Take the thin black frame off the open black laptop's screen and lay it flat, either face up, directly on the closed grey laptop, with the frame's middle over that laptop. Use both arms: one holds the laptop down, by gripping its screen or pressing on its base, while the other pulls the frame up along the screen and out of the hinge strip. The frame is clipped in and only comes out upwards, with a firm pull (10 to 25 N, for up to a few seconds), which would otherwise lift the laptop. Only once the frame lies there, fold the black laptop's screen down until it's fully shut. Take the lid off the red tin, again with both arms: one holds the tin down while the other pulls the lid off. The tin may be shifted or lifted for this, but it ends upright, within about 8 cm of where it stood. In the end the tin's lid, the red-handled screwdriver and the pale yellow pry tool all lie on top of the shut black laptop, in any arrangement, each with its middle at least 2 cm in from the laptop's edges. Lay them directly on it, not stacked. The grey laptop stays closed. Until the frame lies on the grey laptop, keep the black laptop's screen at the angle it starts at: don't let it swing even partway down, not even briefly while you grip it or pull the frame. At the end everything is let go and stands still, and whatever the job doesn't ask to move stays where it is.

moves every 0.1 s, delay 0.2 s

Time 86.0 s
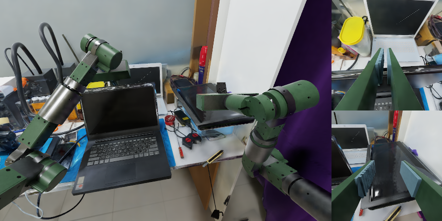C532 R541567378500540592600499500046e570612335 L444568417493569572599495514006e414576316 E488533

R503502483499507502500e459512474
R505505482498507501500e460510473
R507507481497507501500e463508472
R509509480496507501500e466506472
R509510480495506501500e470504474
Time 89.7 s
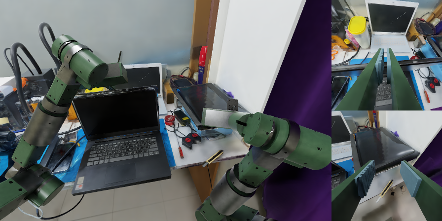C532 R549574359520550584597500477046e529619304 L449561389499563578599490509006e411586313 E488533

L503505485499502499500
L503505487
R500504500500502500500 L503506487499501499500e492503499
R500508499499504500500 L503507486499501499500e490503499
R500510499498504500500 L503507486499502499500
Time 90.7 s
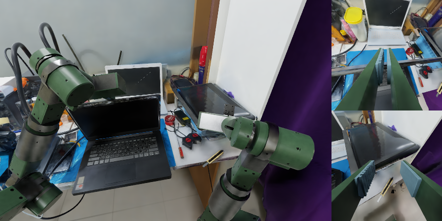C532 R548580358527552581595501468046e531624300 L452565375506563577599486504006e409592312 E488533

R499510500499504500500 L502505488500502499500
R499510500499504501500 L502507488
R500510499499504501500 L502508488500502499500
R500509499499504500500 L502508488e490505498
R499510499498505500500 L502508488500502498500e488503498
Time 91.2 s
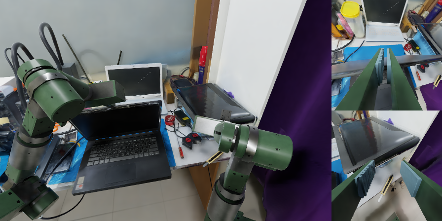C532 R548585358532554578592501461046e532627297 L453568369509563577599483502006e406594311 E488533

R499510499498505501500 L502507488
R500510500499504501500 L502508487500501499500
R500509500499504500500 L502507489500502499500
R499509499499504500500 L502508490e490503498
R499510499499504501500 L502509490499502499500e487503498
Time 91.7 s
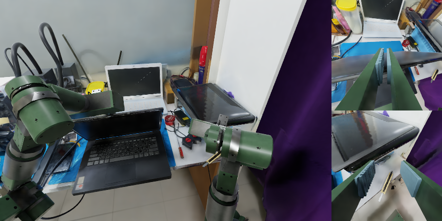C532 R548590358538556573588501453046e533630294 L454572362513563577598481499006e403598309 E488533

R500510499499504501500 L502510490500502498500
R500510500499504500500 L502510489500502498500
R499510500499505500500 L502511489
R499510499499505501500 L502511490499502499500e491506496
R499510499499504501500 L502510490500502498500e488506496
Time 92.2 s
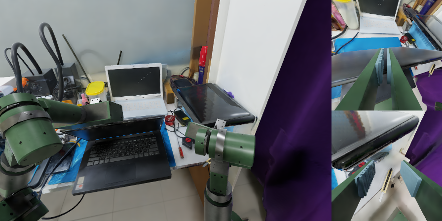C532 R548595357544558569584501446046e534632292 L455577357517563576598478496006e399602307 E488533

R500509499499504500500 L501509491500502498500
R500509499499504500500 L501511493
R499509499499504501500 L501513494
R499510500498504501500 L501514495
R500510500498504500500 L501513495499500500500
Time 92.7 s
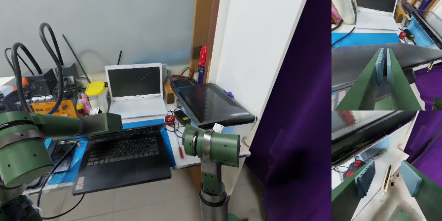C532 R547600357548559565580501440046e535633290 L456582353521562575597476493006e396606305 E488533

R499510499499505500500 L501514494
R499510499499505501500 L501514495
R499510499499504501500 L501514495499500500500
R500509499499504500500 L501512495
R500509499499504500500 L501513496
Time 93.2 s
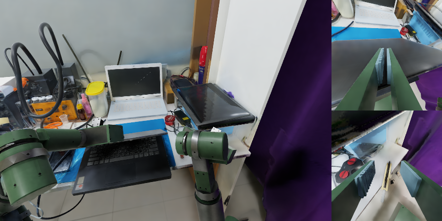C532 R547605357552561559575501433046e535634288 L457589350521563575597476494006e395612301 E488533

R499509499499504501500 L501514498499500500500
R499510499499504501500 L500515498
R499510500499505500500 L500514498e506516489
R500510500499505500500 L500515498498500500500e509518488
R500510499499504501500 L501516498
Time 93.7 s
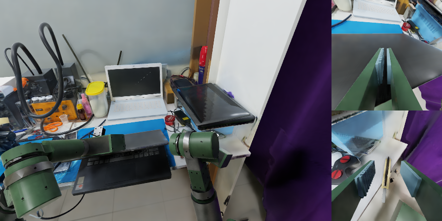C532 R547611356557563553568500427046e536635287 L456597349520564574597476494006e394618297 E488533

R499510499498504501500 L501514498
R499509499498504501500 L501513498
R500505500 L500513500e509516487
L499512502499500500500e512518486
Re497500495 L500512502
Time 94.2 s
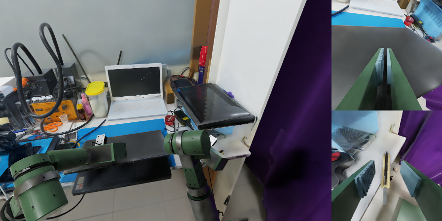C532 R547615356559564549564499423046e536635286 L457604348520565573597476494006e395624292 E488533

Re497500495 L500510502
L500509502499500500500
L500509502e511512490
L500507501e514513488
L500507500
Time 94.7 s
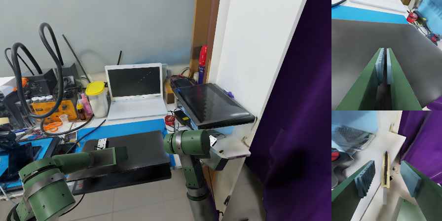C532 R547615356559565548564499423046e535635285 L456609349520566572597476495006e397629287 E488533

L500506501499500500500
L500505502e509507493
L500504501e512509491
L500505500
L500505501
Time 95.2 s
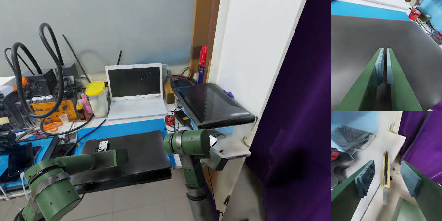C532 R547615356559565548564499423046e535635285 L456612350520567572597475495006e401634283 E488533

L500504501
L500504501499500500500e510506493
L500504501e513507492
L501503500
L500503500
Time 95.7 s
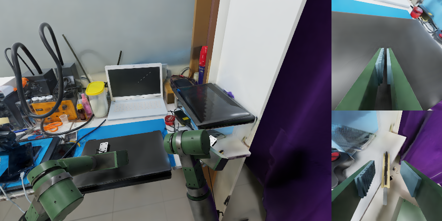C532 R547615356559565548564499423046e535635285 L456614350520567571597475496005e404636280 E488533

L500504500
L500505500e508507491
L500504500e510507490
L501503500
hold
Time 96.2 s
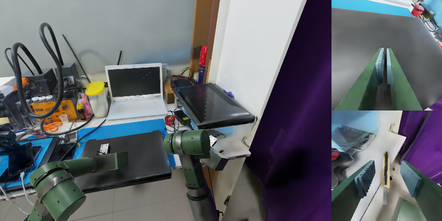C532 R547615356559565548564499423046e535635285 L456616350520567571597475496005e406638277 E488533

hold
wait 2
R502504503501501500500 L500502500
R504508507 L500505500
R504506506 L500505500
R504507504 L500503500e508504493
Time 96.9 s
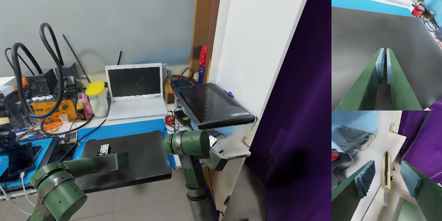C532 R547616358559564548563500422046e536636285 L456616351521567572597475496005e408639276 E488533

R505511504 L500502500e510504494
R505512504 L501502499
R504509503 L501499499
R504507503 L500496499
R502504502500501500460 L500497500
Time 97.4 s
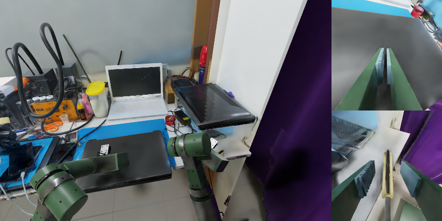C532 R550621359560564548563500422046e539638284 L456616351521566572597475495005e410640275 E488533

R501501500500501500460
R500499500500500500470
R500500500500500500482
R500500500500500500483
R500500500500500500483
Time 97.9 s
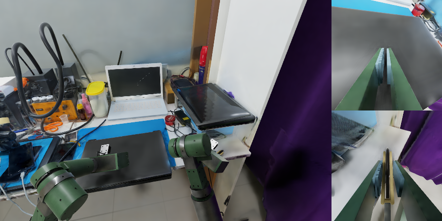C532 R550622360560564548563500422019e539638284 L456616351520567571597475496005e408639277 E488533

R497487494 L483486502502508502540
R495474487 L466472504503516503540
R493469485 L459466506504518504540
R493469486 L459465506505518505538
R496482492 L476479504503510502523
R499495498 L493493502501502500506
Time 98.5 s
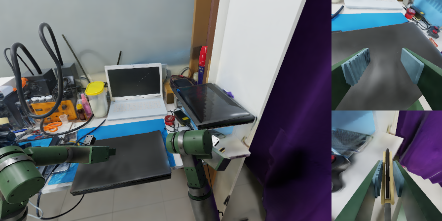C532 R548611354560564547562499422019e535635286 L441604353534566567594482470073e397634281 E488533

hold
hold
hold
R498499501501499500490e500500501
R492498506501496500490e501500503
R483496512502492500490e502498507
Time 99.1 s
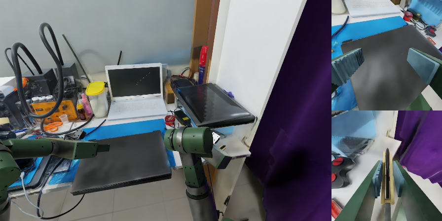C532 R547609354560564548563500422019e533633288 L439602353535565567593483468078e391632283 E488533

R475494517503489501490e503498511
R468492521504486501490e504497514
R461490522504483501490e506496517
R455490521504481500490e507495519
R451490520504479500490e507494520
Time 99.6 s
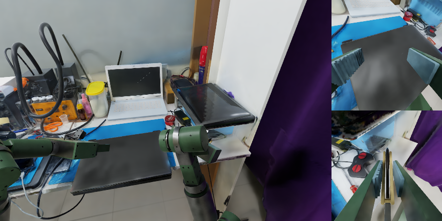C532 R533607363546562563579505438019e535632293 L439602353535565567593483468078e391632283 E488533

R447491517503478500490e508493521
R445493512503477500490e508492523
R445495508502477499490e509492523
R447498503501478498490e509490523
R450501499500479498490e509490523
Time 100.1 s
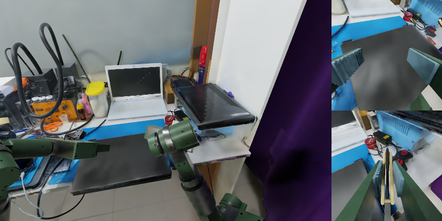C532 R502603370513559580598507479019e539628305 L439602353535565567593483468078e391632283 E488533

R454504495499480497490e509489522
R459506492498481497490e508489520
R465507491497483497490e508490518
R471508490497485497490e507490516
R477508490497488497490e507491514
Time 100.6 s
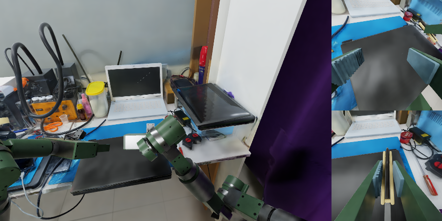C532 R481606367490561578599503511019e543624314 L439602353535565567593483468078e391632283 E488533

R483507492498491498490e505493511
R489505494498493498490e504495508
R494503496499496499490e503497505
R498501499e501499502
hold
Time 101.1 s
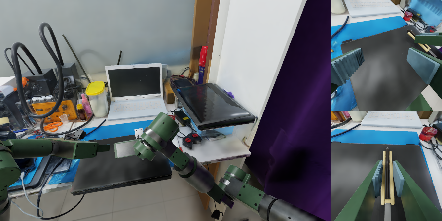C532 R473609364480565573597500526019e546620319 L439602353535565567593483468078e391632283 E488533

hold
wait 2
R500506500
R499512500
R500514500
R500510500
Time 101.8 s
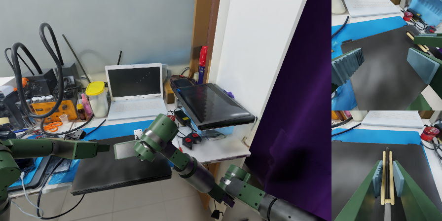C532 R473611364479564574596500527019e547621319 L439602353535565567593483468078e391632283 E488533

R500507500e500508491
R500503500499499500527e498506492
R501501500499500500527
R500500500500500500519
hold
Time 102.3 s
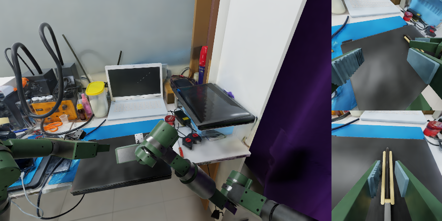C532 R473614364480565573596500527044e547624316 L439602353535565567593483468078e391632283 E488533

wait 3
R501493499
R501486497
R502472493500500500490
R502461489500500500490
R500474493500500500495e484488499
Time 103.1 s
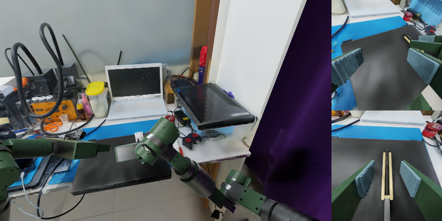C532 R474607362480565573596500526039e545622317 L439602353535565567593483468078e391632283 E488533

R499492498e493499495
hold
hold
hold
hold
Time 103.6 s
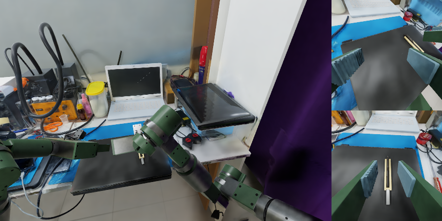C532 R473602360480565573596500527037e540620315 L439602353535565567593483468078e391632283 E488533

hold
R506500501500501501500e500506494
R523501505499504502500e499519480
R547507509497509502500e498531463
R570519510494514501500e498537450
R584533506491517499500e499535445
R581538500490517498500e500528451
R556529496492512498500e500516468
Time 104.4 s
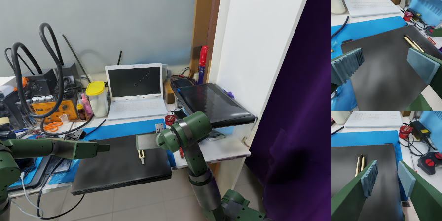C532 R501608365493570571600501509037e540630301 L439602353535565567593483468078e391632283 E488533

R523513496496505499500e500506487
R504503499
hold
hold
hold
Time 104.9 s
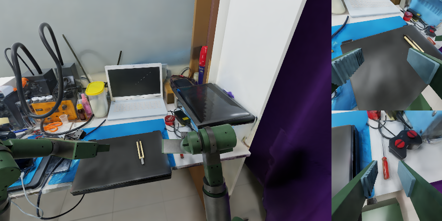C532 R515616364501575567600500499037e541637290 L439602353535565567593483468078e391632283 E488533

R499505502500497500500
R498510505500494500500
R498513506500494500500
R498513506500495500500
R499512506500495500500e518507506
R499509505e517505509
R501507504
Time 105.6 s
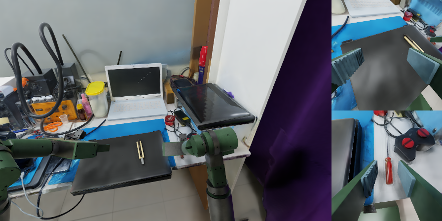C532 R514621366494575566600501509037e544639289 L439602353535565567593483468078e391632283 E488533

R501503502500500500464
R500501500500500500464
R500500500500500500480
R500500500500500500488
R500500500500500500488
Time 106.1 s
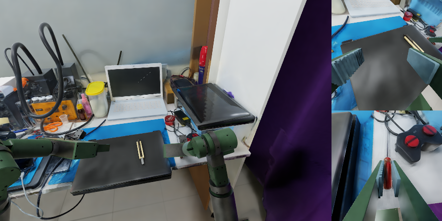C532 R514623367493574567600500510013e548641290 L439602353535565567593483468078e391632283 E488533

R500500500500500500488
R500500494
R501499488
R501500486e503502499
R502500486e504502500
R502499486
R501499486
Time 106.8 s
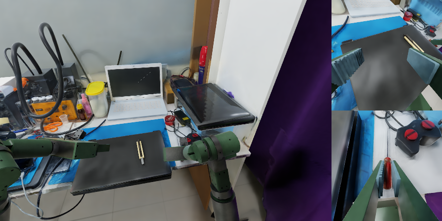C532 R515623362493574566600500510013e549642289 L439602353535565567593483468078e391632283 E488533

R501500486
R501500489
R501497489
R501494489
R500495492
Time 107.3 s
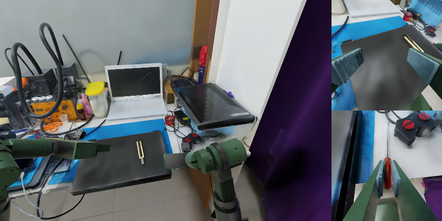C532 R515622355494575566600500509013e548642288 L439602353535565567593483468078e391632283 E488533

R499475503
R499453511e466466531
R499465508e475475520
R498489502
hold
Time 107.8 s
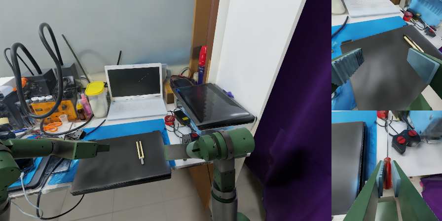C532 R515609356493574567600500510013e541636294 L439602353535565567593483468078e391632283 E488533

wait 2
R483498500500497500490e498497504
R447497499501490500490e495490512
R424499496500486500490e493486517
R438502494499489499490e493487514
R473501496500495499490e497494506
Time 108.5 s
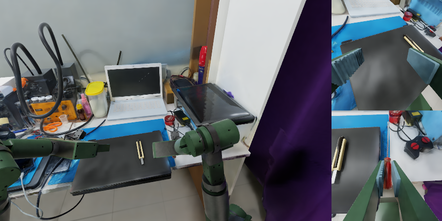C532 R497610356486575565598501521013e539632297 L439602353535565567593483468078e391632283 E488533

R495499499
hold
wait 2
R500506500
R500512500
R501515500
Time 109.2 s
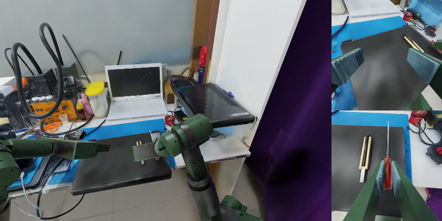C532 R489610355483575564597500525013e538630300 L439602353535565567593483468078e391632283 E488533

R501511500
R500507500
R500503500500500500520
R500501500500500500520e504500505
R500500500500500500513e503499505
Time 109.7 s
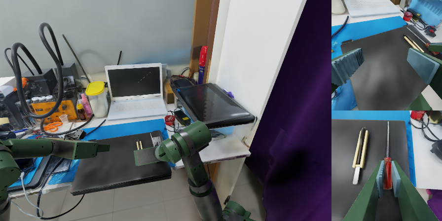C532 R490615355483575564597500525020e540633298 L439602353535565567593483468078e391632283 E488533

hold
hold
hold
R500493499
R501486497
R501471493500500500540
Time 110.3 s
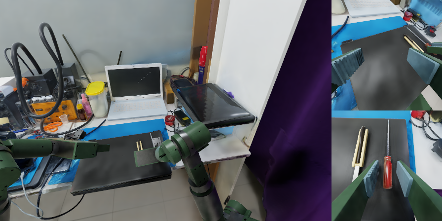C532 R490615354484575564597500525032e539631300 L439602353535565567593483468078e391632283 E488533

R502460489500500500540
R501473493501500501533
R500492498501500501513
hold
hold
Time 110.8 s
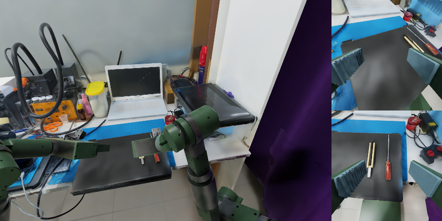C532 R490602351483574564597500525080e534624304 L439602353535565567593483468078e391631284 E488533

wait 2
L501500501e500499501
L507500507500502501500e502497504
L516500514500505502500e504493508
L524499521500507502500e506490512
L530499526500509502500e508487515
L535500530500510503500e509484518
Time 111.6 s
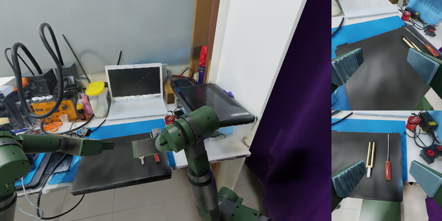C532 R490602351483575564597500525080e534624304 L445602358538566565591485463078e393629287 E488533

L540500534500511503500e511480520
L544500536500512503500e512478521
L546501537501513503500e513475522
L546502537501513502500e514474521
L546503537500512502500e515471521
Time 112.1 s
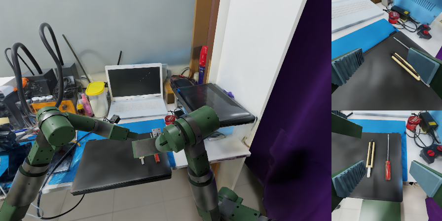C532 R490602351483575564597500525080e534624304 L466603376547568556582490444078e399618296 E488533

L545503536501511501500e516469521
L542503535501510501500e516468519
L538504535501508501500e517467518
L534503534502507501500e517467517
L529503532502506501500e516468514
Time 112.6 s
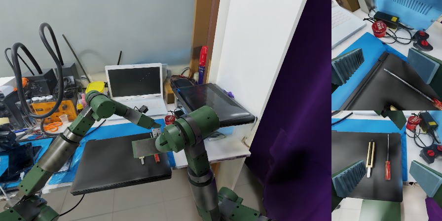C532 R490602351483575564597500525080e534624304 L491607397556569546569493428078e408602307 E488533

L524502530502504501500e515468513
L519502528503503500500e514471510
L514502526503502500500e513474508
L510502524502501501500e513475507
L506500520502500501500e512478505
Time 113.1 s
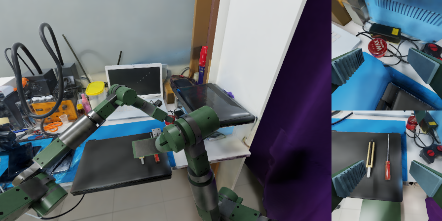C532 R490602351483575564597500525080e534624304 L501609410558568545564496423078e414589312 E488533

L504499516502500501500e509484503
L502500512e506488502
L501499507502500500500e503493501
L500499503e499499500
hold
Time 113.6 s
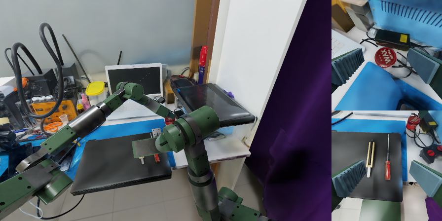C532 R490602351483575564597500525080e534624304 L503609418558567547563500423078e419580314 E488533

hold
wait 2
L502506501
L503511503
L503514504
L504513503
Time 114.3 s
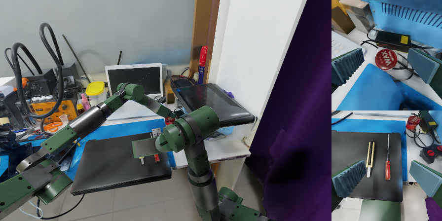C532 R490602351483575564597500525080e534624304 L503611419558567548564500423078e420580314 E488533

L504513503
L503511503499500500500
L503508502
L503505502
L502503501500500500460
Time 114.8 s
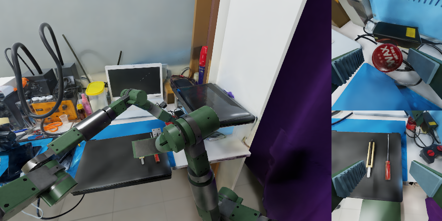C532 R490602351483575564597500525080e534624304 L505618420557567547564500423078e423581314 E488533

L501501500500500500460
L500500500500500500460
L500499500500500500460
L500500500500500500460
L500500500500500500460
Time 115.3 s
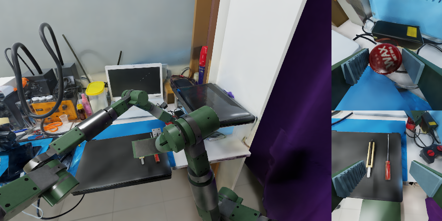C532 R490602351483575564597500525080e534624304 L505618421557567547564499423056e424580314 E488533

L498494498
L496488496
L486474489
L478464483
L485478490
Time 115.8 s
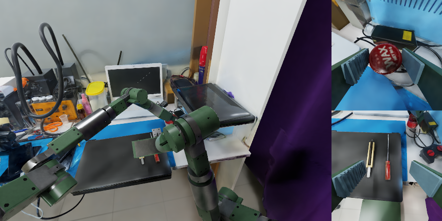C532 R490602351483575564597500525080e534624304 L504612417558567546563499422056e421581314 E488533

L495494498e491497501
Le496496501
hold
hold
hold
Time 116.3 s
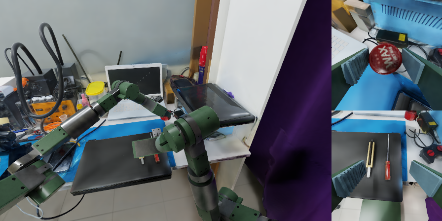C532 R490602351483575564597500525080e534624304 L500607415558567547563500423056e412582314 E488533

L497499495500502500490e495502500
L489494481499507499490e483509498
L479487465498512499490e470517495
L468483453499515499490e462521492
L464482448501517500490e460522490
L464486453501515501490e465518490
